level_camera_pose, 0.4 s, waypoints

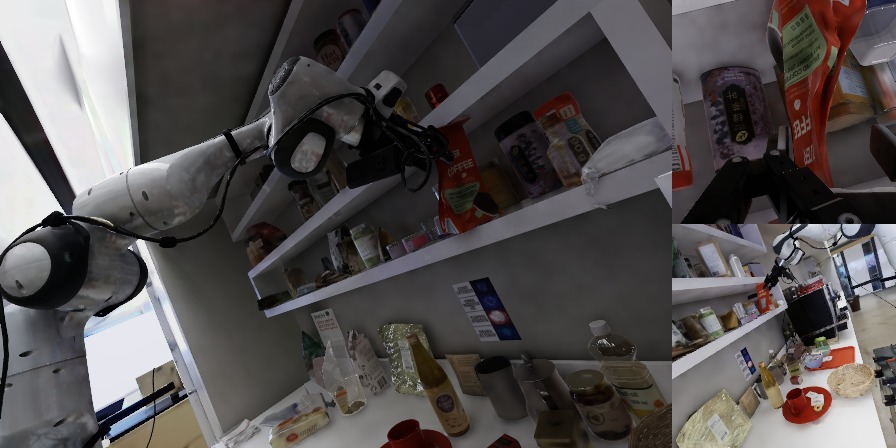R 270 -99 631, 65 55 52, -47 -24 85, 61. Camera 542, 6 -12 99, 90 43 0
R567475408565555552453476585061

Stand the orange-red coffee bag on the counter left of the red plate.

R569476408566555551454476585062
